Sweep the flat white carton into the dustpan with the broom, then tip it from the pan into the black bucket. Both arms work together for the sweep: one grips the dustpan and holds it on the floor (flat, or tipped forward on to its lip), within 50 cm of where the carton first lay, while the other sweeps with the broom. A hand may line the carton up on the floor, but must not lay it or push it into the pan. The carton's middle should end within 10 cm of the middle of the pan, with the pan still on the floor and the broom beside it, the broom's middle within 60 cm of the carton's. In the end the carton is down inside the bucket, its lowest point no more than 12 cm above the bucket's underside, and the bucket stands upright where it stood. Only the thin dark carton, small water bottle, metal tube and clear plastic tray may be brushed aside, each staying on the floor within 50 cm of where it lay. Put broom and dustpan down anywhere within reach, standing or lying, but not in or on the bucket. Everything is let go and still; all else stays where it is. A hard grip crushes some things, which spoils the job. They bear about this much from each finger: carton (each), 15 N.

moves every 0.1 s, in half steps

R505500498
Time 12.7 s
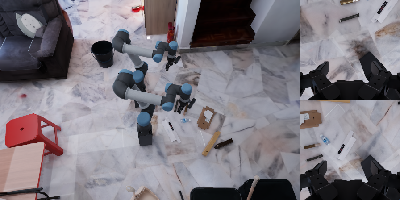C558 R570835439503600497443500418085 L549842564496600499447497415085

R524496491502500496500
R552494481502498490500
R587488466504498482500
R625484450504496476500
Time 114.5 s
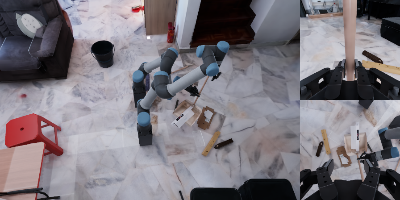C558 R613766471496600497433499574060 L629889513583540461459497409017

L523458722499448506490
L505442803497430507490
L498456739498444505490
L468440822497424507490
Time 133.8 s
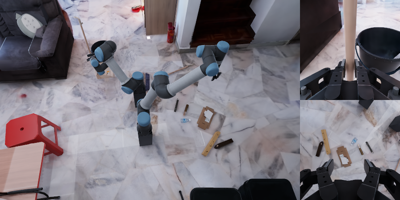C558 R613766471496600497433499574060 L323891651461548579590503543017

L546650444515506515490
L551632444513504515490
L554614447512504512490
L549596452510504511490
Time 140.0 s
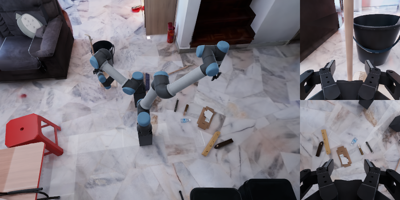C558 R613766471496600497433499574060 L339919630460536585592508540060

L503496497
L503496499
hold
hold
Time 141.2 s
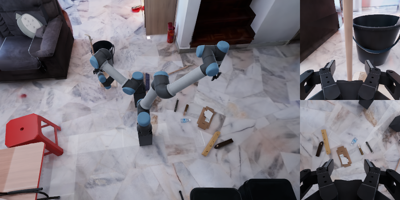C558 R613766471496600497433499574060 L339918630460536585592508540060

hold
hold
hold
hold
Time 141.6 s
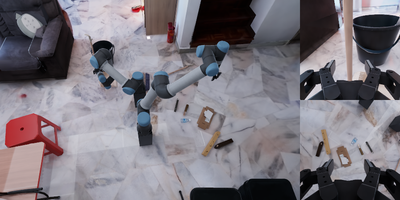C558 R613766471496600497433499574060 L339918630460536585592508540060

done
